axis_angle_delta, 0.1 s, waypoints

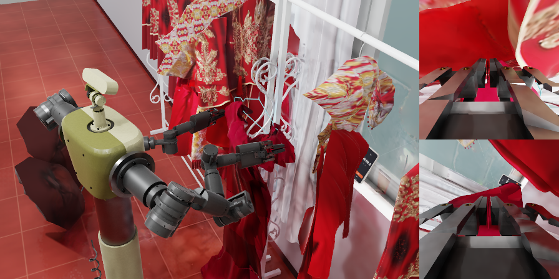R 760 -211 1167, 95 -30 -4, -17 -42 -89, 6. L 816 233 1115, 99 6 -9, 10 -17 98, 6. Base. Camera -499 -1226 2298, 53 63 -56, 76 -65 0

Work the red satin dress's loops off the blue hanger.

right position: 0.1 0.8 1.8; rotation: -0.99 0.13 0.11 10.4; gripper: 0.0
left position: 0.0 -0.5 0.2; rotation: -0.57 0.07 -0.82 0.6; gripper: 0.0
